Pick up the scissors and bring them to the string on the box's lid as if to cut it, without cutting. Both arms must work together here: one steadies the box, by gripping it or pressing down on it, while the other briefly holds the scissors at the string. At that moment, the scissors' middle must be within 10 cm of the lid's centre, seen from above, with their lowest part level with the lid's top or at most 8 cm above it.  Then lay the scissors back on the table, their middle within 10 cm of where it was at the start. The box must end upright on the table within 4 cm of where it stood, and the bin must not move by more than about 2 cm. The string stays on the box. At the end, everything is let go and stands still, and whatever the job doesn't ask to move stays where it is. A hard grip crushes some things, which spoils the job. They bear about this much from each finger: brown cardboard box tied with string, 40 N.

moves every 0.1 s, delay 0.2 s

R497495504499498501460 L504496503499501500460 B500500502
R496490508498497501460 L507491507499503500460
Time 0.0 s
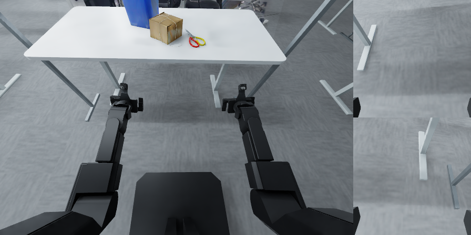C560 R581628353510553584599484498099e586606236 L443627350492550586599513502099e438606232

R491477518497495502462 L514478515500506500460
R487467525497492503483 L519469521500507499460
R485455532498490503500 L523461527500508499460
R483453534496489503500 L525458529500509500467
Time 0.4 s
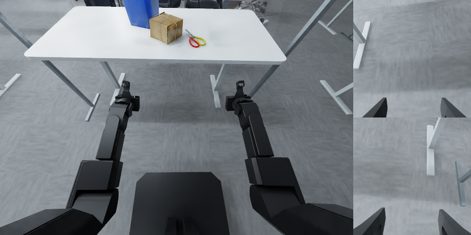C560 R575624357501560580599489507047e587604243 L448623353498555584599511495034e438605237

R481451536496488503500 L527457530500510500487
R482454536495488503500 L527457529499511499500
R486465531493490502500 L527459528498510499500
R489471528494492502500 L526461528498510500500
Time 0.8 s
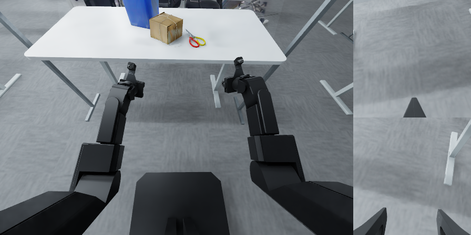C560 R564604371482566572596496528047e589597262 L460606365512558581597509479000e437601253

R493481519495494502500 L524468525498509499500
R498490512496497501500 L522473523498507499500
R499497507497498501500 L521480518497506499500
R500500504 L523479518497507499500
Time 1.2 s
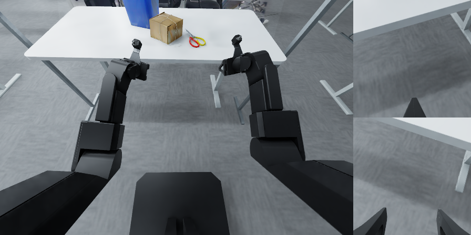C560 R560596377474570567593500536047e589591273 L467593373521560577594507468000e438594266

R502500502 L523477519497508499500
R503501501 L520477519498507499500
R503501501 L521476520498506499500
R502501501 L522479518497507499500
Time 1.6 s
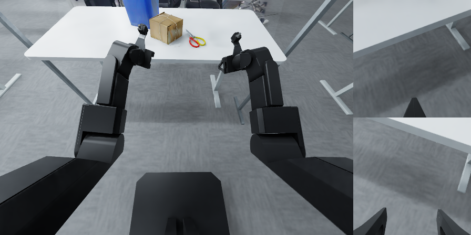C560 R560596378473570566593501537047e589590274 L475584380529563572591505459000e440587277

R502499501 L522479518497507499500
L513487512498504500500
L511491509498503500500
L512494508498504500500
